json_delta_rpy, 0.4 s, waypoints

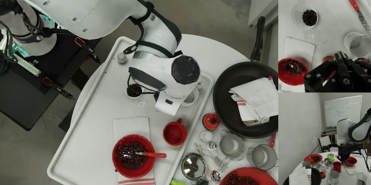R 560 87 176, 2 -2 -100, 58 81 -1, 0. Camera 561 -108 1120, -10 15 -98, 82 57 0

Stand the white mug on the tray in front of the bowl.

{"arm": {"position": {"x": 7.6, "y": 13.3, "z": -12.3}, "rotation": {"roll": 0.2, "pitch": 0.7, "yaw": 0.1}, "grip": 0.48}}
